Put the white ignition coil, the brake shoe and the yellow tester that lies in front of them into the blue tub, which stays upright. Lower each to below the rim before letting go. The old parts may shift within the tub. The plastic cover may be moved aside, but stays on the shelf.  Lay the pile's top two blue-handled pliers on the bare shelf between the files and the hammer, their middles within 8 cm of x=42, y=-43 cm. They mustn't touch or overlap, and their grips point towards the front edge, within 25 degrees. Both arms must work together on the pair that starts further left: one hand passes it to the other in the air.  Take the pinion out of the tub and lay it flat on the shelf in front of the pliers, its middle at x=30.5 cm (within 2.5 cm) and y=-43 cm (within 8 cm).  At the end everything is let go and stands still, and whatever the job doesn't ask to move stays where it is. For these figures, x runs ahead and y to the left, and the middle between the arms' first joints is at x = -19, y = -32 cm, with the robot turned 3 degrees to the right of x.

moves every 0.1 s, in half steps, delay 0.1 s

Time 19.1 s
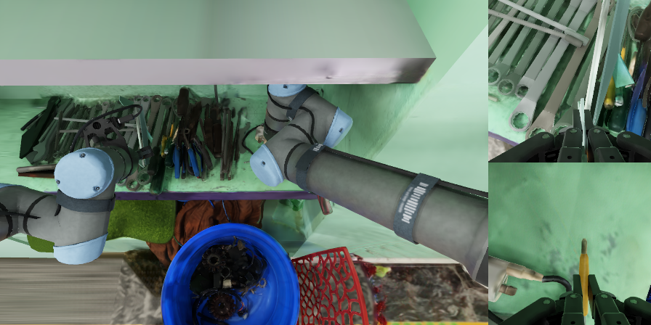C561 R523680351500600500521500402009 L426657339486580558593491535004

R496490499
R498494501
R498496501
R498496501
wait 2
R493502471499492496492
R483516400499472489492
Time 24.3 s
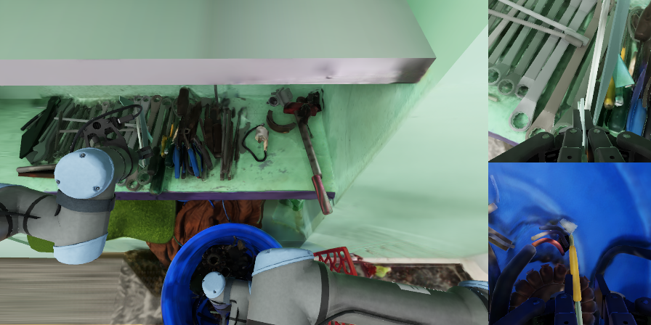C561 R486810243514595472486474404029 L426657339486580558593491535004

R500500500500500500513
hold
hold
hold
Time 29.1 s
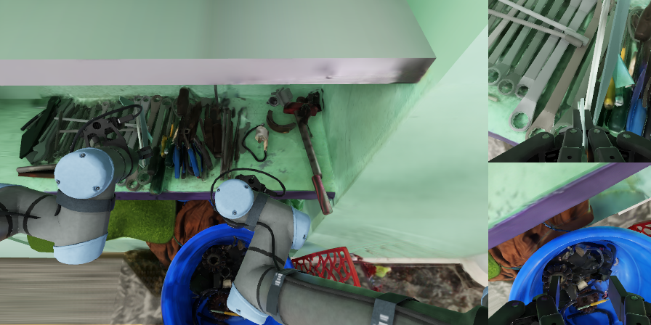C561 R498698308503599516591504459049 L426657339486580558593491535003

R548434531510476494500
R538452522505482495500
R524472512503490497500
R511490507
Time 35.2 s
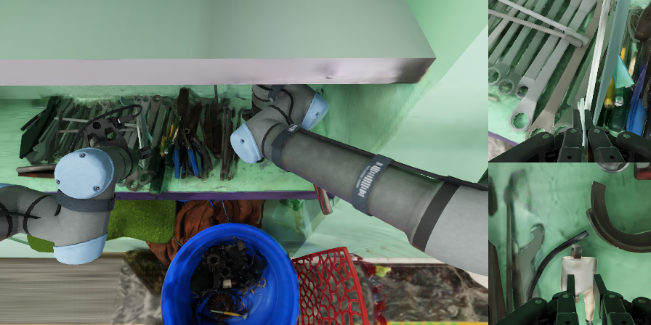C561 R516677376503598517599500487011 L426657339486580558593491535003

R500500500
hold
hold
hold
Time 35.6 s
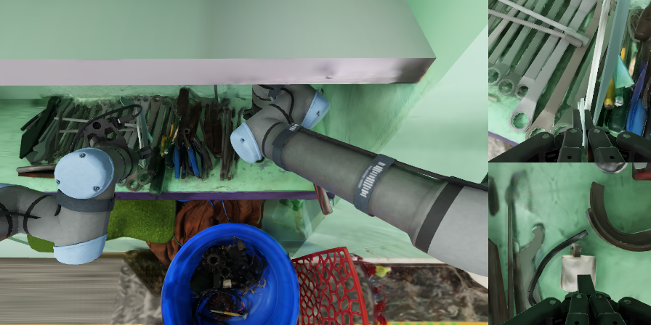C561 R516676376503598517599500487000 L426657339486580558593491535003

hold
R498506499500502500515
R498510501500502500515
R498514501500504500527
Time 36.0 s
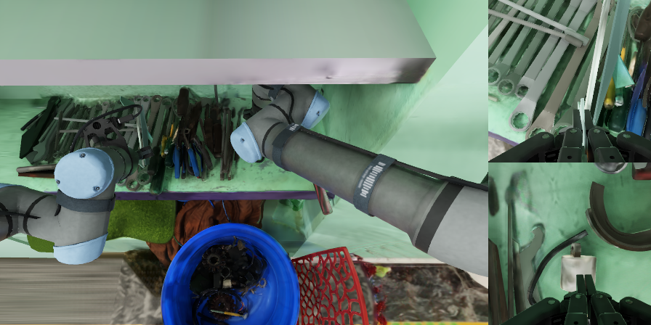C561 R516676376503598518599500486009 L426657339486580558593491535003

R498518501500504500515
R498518501500504500527
R498520499498502499515
R498524499498502499513
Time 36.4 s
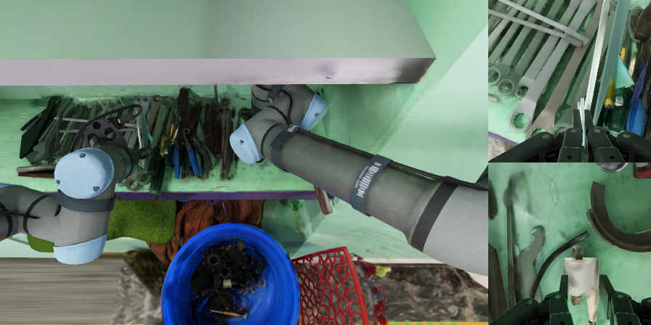C561 R516678376503598518599500484038 L426657339486580558593491535003

R498526501
R499530502500504500516
R502534501500502500516
R502538501500502500514
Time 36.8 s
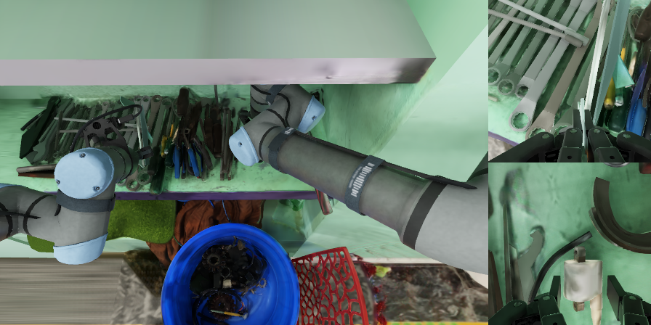C561 R515682377503598517599500483053 L426657339486580558593491535003

R501540502
R501536502
R504532501
R502522499498500499460
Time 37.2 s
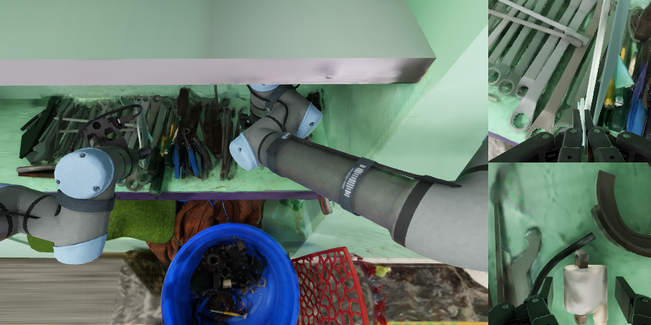C561 R515687377503598518598500482060 L426657339486580558593491535003

R502514499498500499460
R502508499498500499460
R502506501500500500460
R502506501500500500460
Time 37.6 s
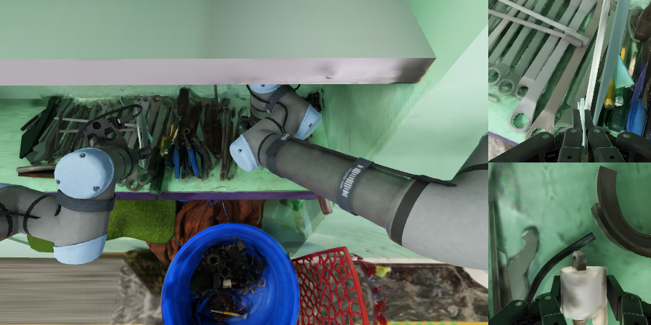C561 R515688377503598517598500482045 L426657339486580558593491535003

R500506500500500500460
R502506499
R502506499
R502506499
R502506499
R501496496
R502488494
R502478492
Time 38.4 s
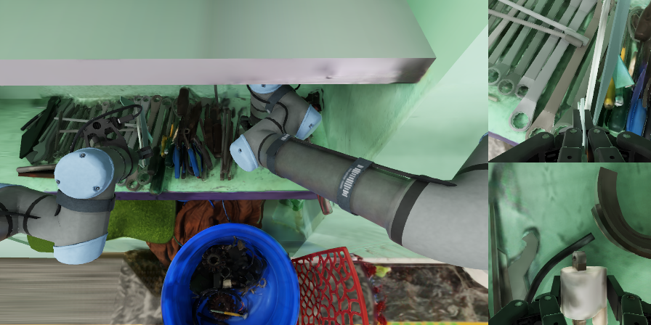C561 R515688377503598517598500482045 L426657339486580558593491535003

R498470493
R498468493
R498468493
R498466493
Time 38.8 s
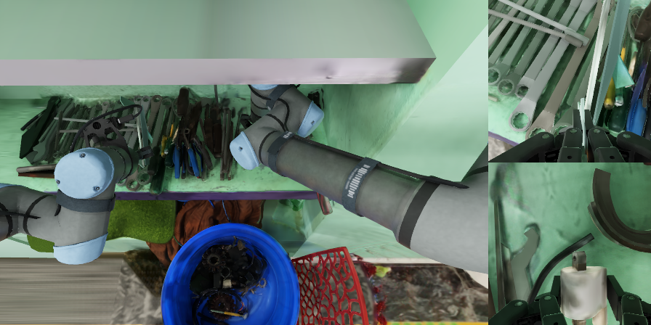C561 R516684376503599517598500482045 L426657339486580558593491535003

R496466493
R495466495
R497468495
R497470495
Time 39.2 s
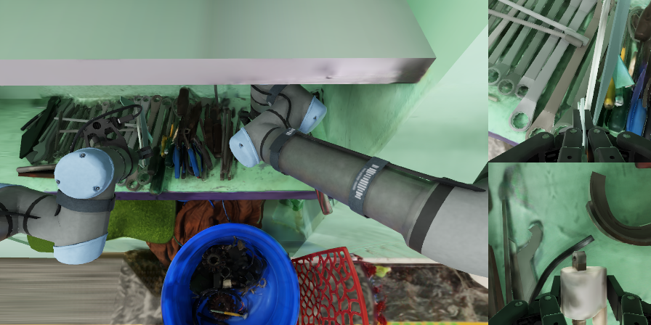C561 R515679375503599517598500482045 L426657339486580558593491535003

R497474495
R499484498
R498490499
R498494499
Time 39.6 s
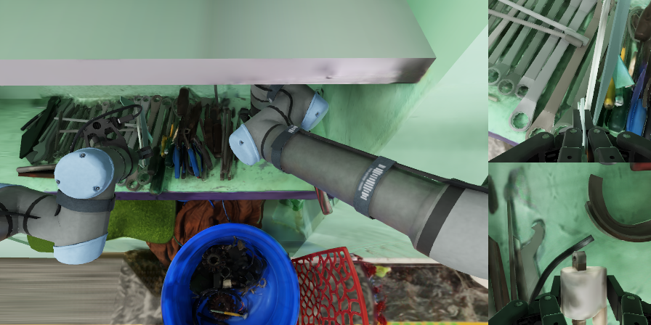C561 R515676374503599517598500482045 L426657339486580558593491535003

R498494499
R498496499
hold
hold
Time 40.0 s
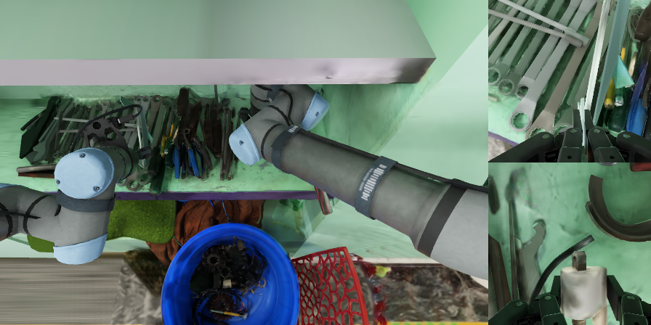C561 R515675374503598517598500482045 L426657339486580558593491535003

hold
R494498490500498500490
R477496461499494498490
R455494414499488498490
R434494365496484499490
R427494323496478499490
R427496289496474499490
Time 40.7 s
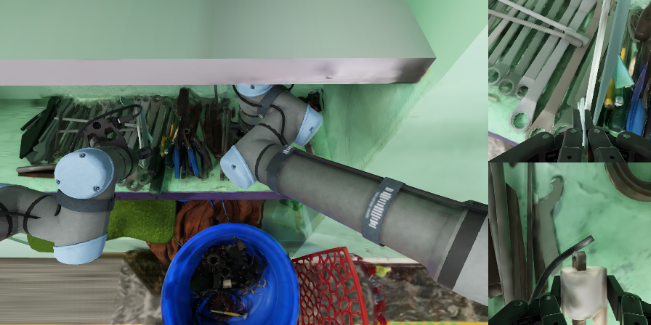C561 R506674357502599516600499490045 L426657339486580558593491535003

R441500261497470497490
R462504244497468497490
R487508236495468497490
R515514237495466497490
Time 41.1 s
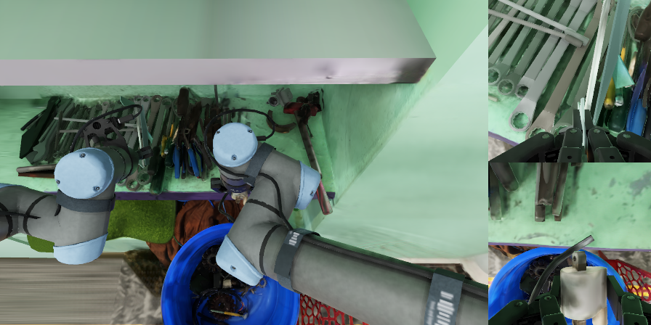C561 R497674314501599514600497509045 L426657339486580558593491535003

R543518251495466495490
R566524273497466495490
R582528300497470495490
R590532331497472497490
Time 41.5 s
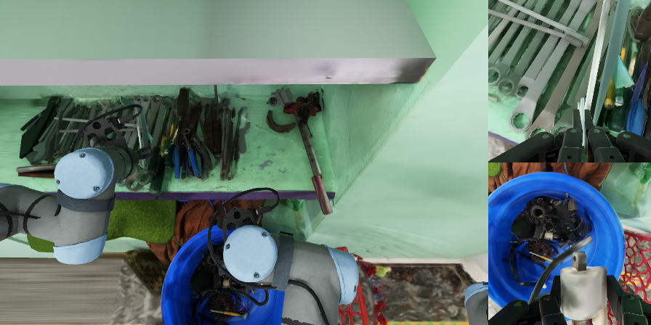C561 R505677270502599512595495530045 L426657339486580558593491535003

R590530364499474496490
R583528396499478498490
R566524429501484498490
R542516457499492498490
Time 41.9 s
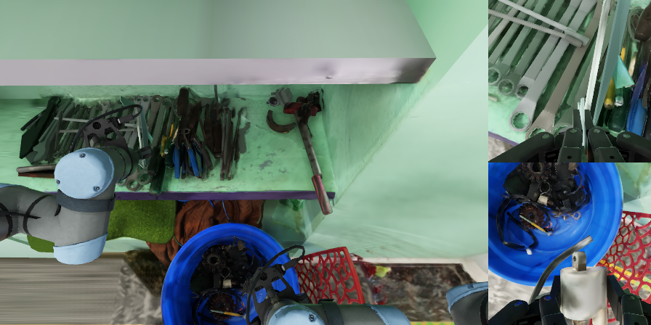C561 R520682246502599511589493544045 L426657339486580558593491535003

R519508482
R505502495
hold
hold
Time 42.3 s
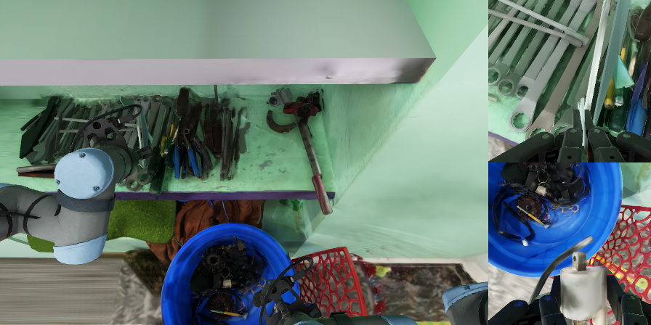C561 R524683242502599511588493546045 L426657339486580558593491535003

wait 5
R496504501
R482510499
R461520498496500499490
R439532496492502498490
R420548496491502496490
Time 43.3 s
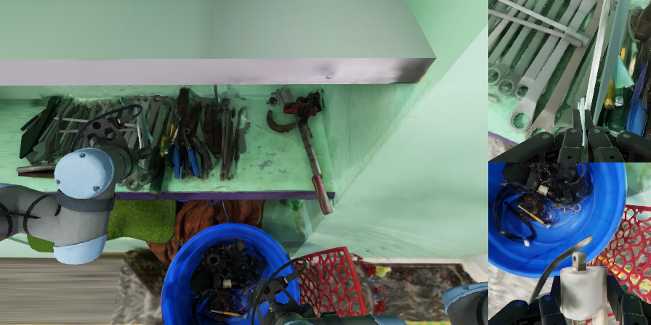C561 R520686242503599510588493546045 L426657339486580558593491535003

R406566496489504495490
R395588499487504494490
R390610502485504494490
R391634504485504494490
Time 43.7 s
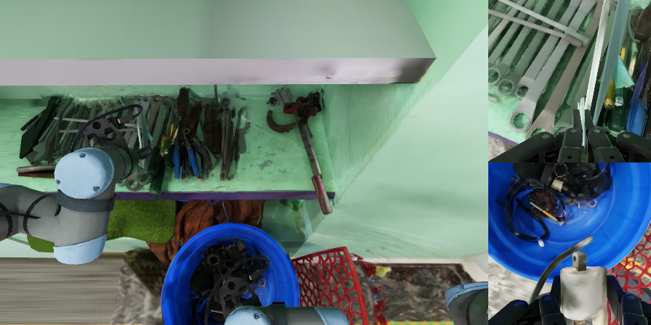C561 R503699241507600502589493545045 L426657339486580558593491535003

R397654508485504494490
R406676512485506494490
R418692514483506493490
R436706514483506495490
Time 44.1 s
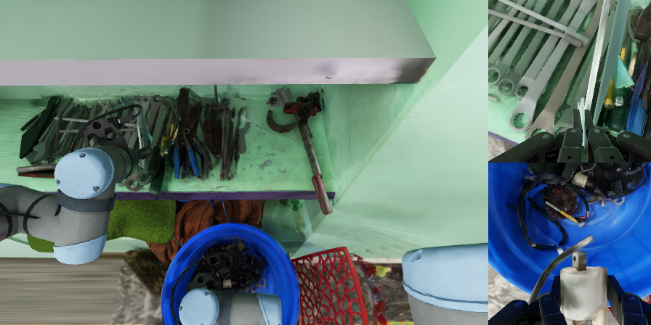C561 R484728242511599492590494543045 L426657339486580558593491535003

R457714514483506495490
R476716512485506496490
R495708511485506496490
R508696508486506496490
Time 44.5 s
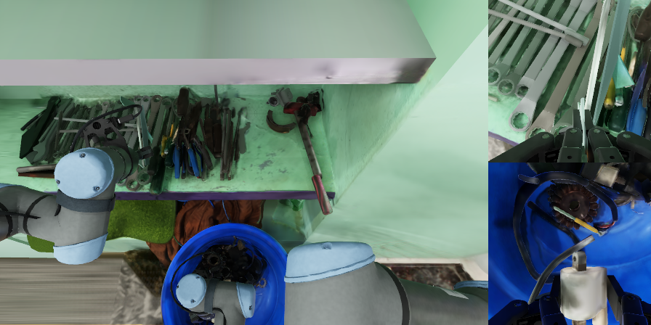C561 R477766244513597481592495540045 L426657339486580558593491535003

R521680506486504498490
R528658503488504497490
R531628502490504499490
R525594500494504498490
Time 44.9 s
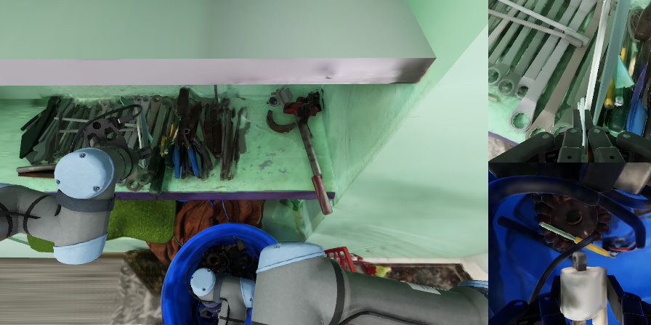C561 R481797245514595473593497537045 L426657339486580558593491535003

R516558500
R506526502
R501506502
hold
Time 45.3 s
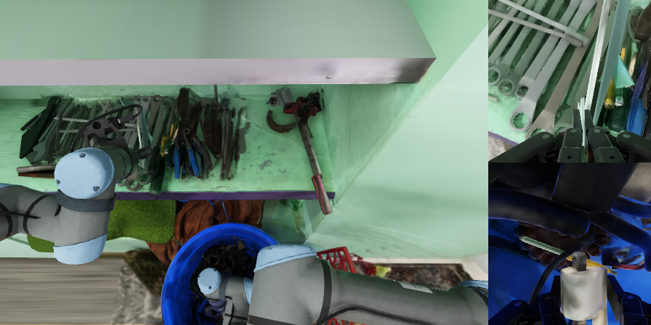C561 R483807245514595471593497536045 L426657339486580558593491535003

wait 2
R499510502
R500518500
R500522500
R500520500
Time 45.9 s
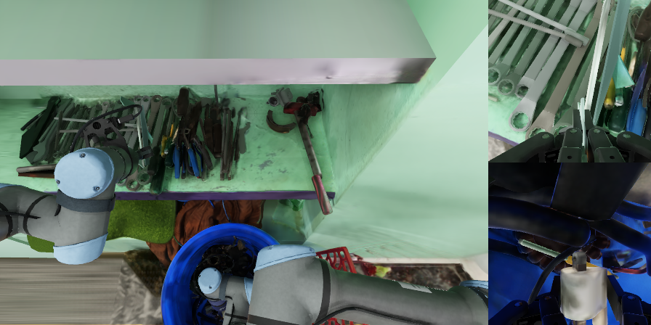C561 R483809245514595471593497536045 L426657339486580558593491535003

R500512500500500500516
R500506500500500500516
R500500500500500500516
R500500500500500500509
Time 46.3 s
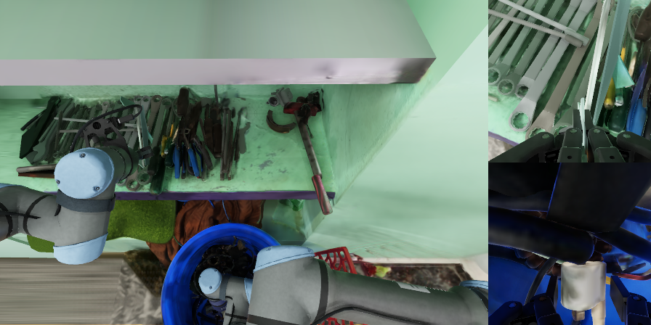C561 R483811245514595471593497536056 L426657339486580558593491535003

hold
hold
hold
hold
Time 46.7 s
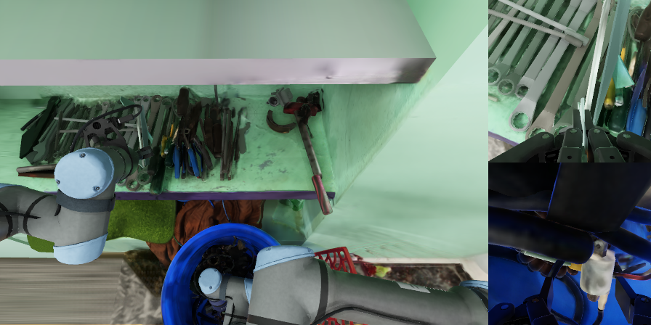C561 R483811245514595471593497536060 L426657339486580558593491535003

hold
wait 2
R500490500
R500480500
R498470499
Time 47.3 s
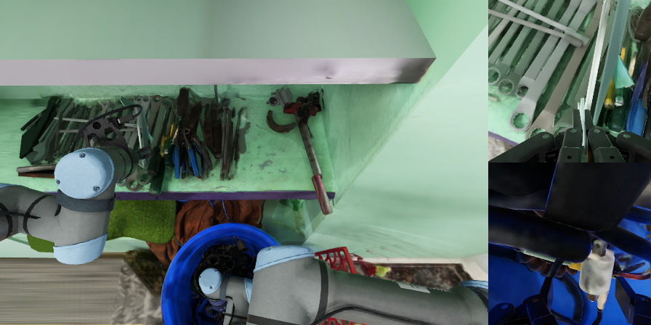C561 R484811245514595471593497536060 L426657339486580558593491535003

R496466501
R496466501499500502490
R498466501500500500490
R496470501500500500479
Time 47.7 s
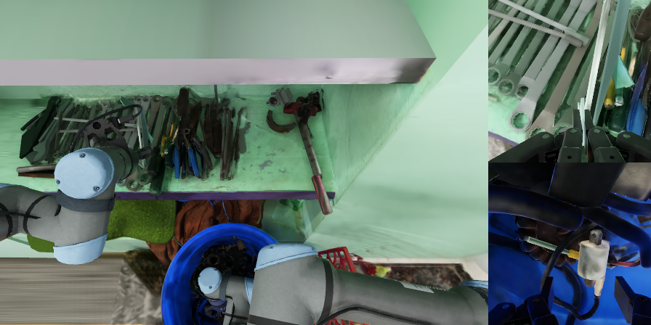C561 R484805245514595471593497536055 L426657339486580558593491535003

R498472501500500500488
R498484499499500502490
R498490499
R496496501
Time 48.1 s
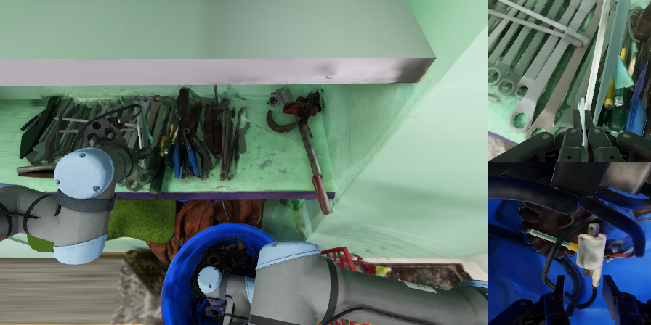C561 R484802245514595471593497536038 L426657339486580558593491535003

hold
R498498501
R496498501
R496498501
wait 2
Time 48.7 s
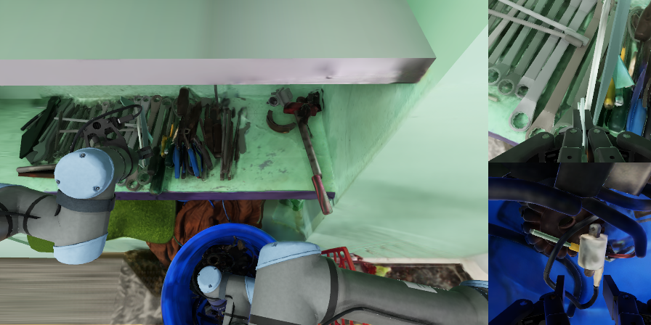C561 R483801245514595471593498536038 L426657339486580558593491535003

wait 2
R499496502
R496488507502506499500
R492474516503514497500
R487460526505522495500
R483444533506530493500
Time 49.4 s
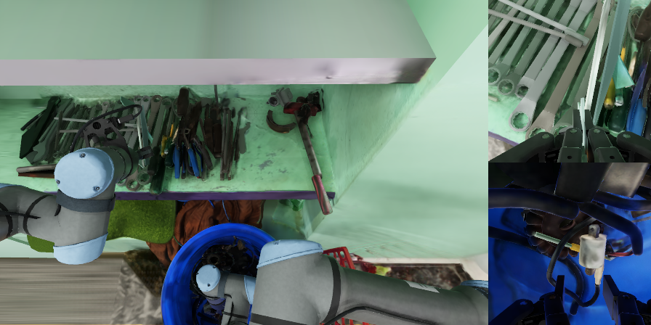C561 R482798247513595471595496531038 L426657339486580558593491535003

R481432541508536494500
R481420549510544492500
R483410556510548492500
R484400560511554490500
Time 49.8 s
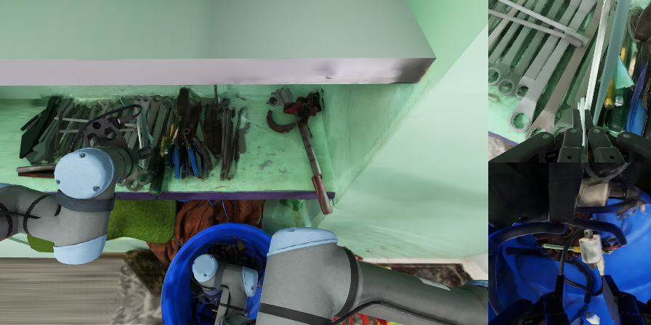C561 R479786254510596473599491508038 L426657339486580558593491535003

R487392565510556492500
R492384570513562491500
R498378572512564493500
R505374574511568490500
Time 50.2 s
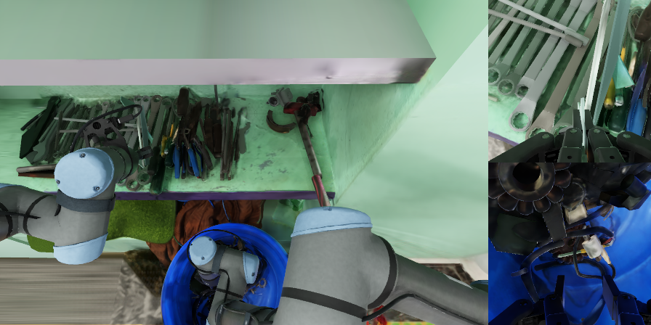C561 R476766266506597477595487471038 L426657339486580558593491535003

R512370573510570492500
R520368574510572492500
R527368571510572494500
R533370571510572494500
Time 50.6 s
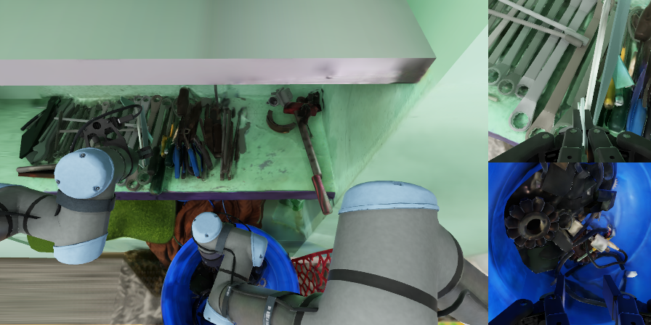C561 R478742280502598482573486433038 L426657339486580558593491535003

R538374568508572494500
R544378561508570494500
R549384558507568496500
R553390551507566498500
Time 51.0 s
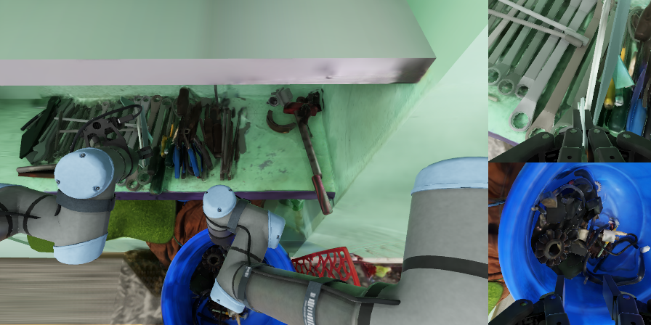C561 R485719292498599487536488407038 L426657339486580558593491535003

R556398548507564498500
R555406541505560497500
R554416537505554497500
R550426530504550499500
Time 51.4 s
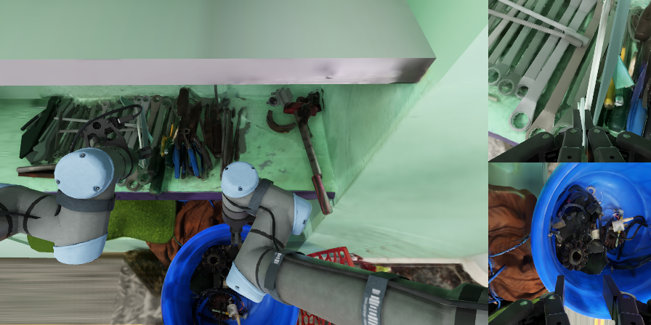C561 R495700300495600492497492400038 L426657339486580558593491535003

R547436525504544501500
R540446521502538501500
R535458515502530501500
R526470511502522499500
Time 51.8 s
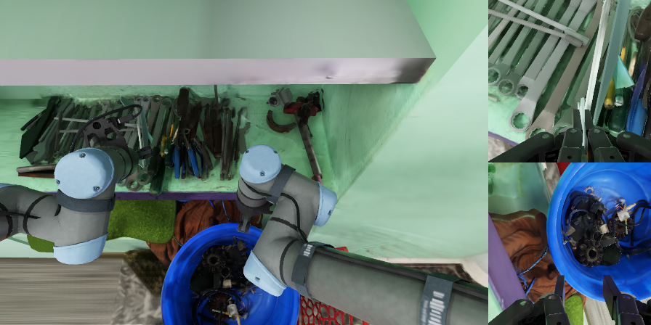C561 R503688305493600496471494405038 L426657339486580558593491535003

R517484507502512499500
R507494504
hold
hold
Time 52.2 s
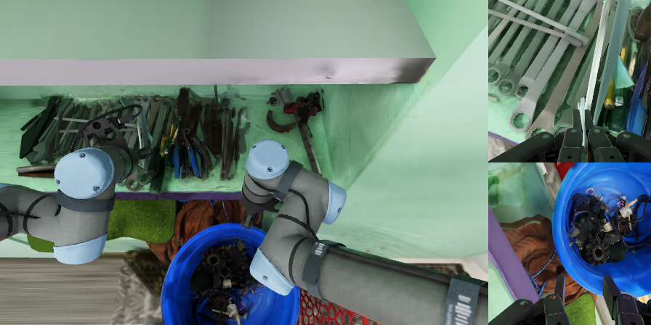C561 R505685306493600497464495407038 L426657339486580558593491535003

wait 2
R500498516500502500500
R497494565505506497500
R500488632510512494500
R511484693515516490500
R531478734518520486500
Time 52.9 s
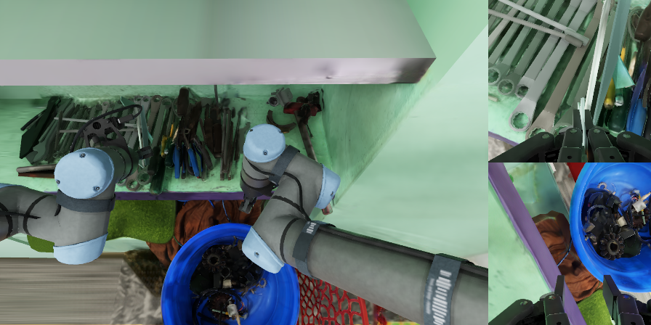C561 R505683321496600502459500409038 L426657339486580558593491535003

R554476750519522484500
R575478741519522484500
R587482711515520483500
R582486668512516487500
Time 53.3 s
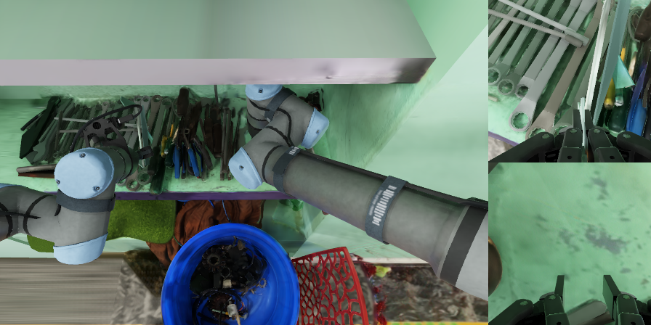C561 R515679364506599513448514416038 L426657339486580558593491535003

R558492608506510491500
R529498547503504497500
R508502510
hold
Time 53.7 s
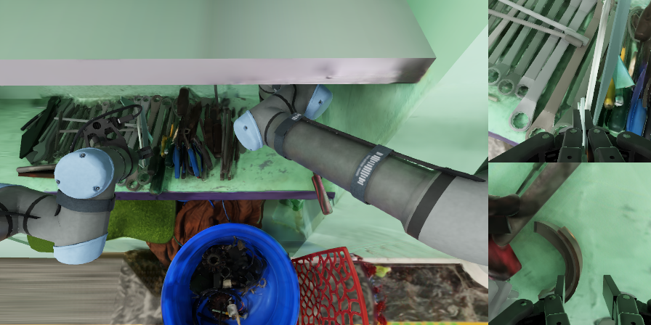C561 R525677382512598517443521420038 L426657339486580558593491535003

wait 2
R501510502
R503516505500502500500
R504524507
R506524508
R508526510
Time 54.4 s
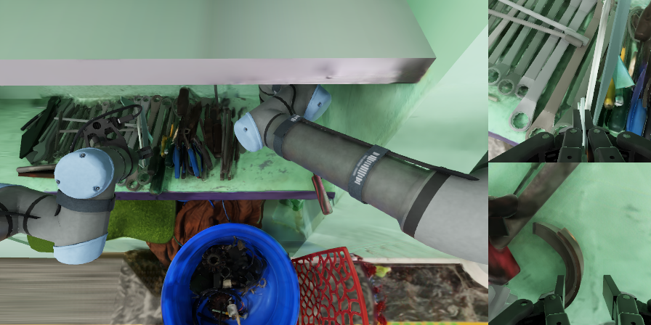C561 R525680383512598517443521421038 L426657339486580558593491535003

R508526510500502500500
R508526510
R506524508
R506520508
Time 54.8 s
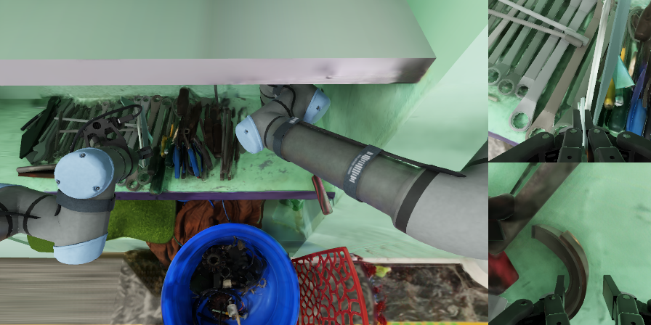C561 R527684385512598517442521421038 L426657339486580558593491535003

R504518507
R503512503500500500462
R501506502500500500462
R500500500500500500465
